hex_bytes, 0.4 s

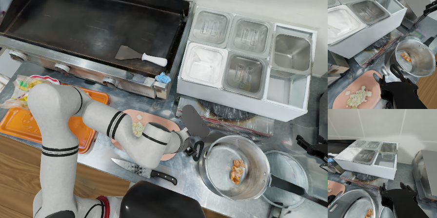R 487 591 119, 1 67 74, 100 0 -2, 62. L 93 668 120, 35 92 16, 50 -4 -86, 61. Camera 901, 0 93 36, 100 0 0

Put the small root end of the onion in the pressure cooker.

8008008008008008000007636F57D985A7D779300C
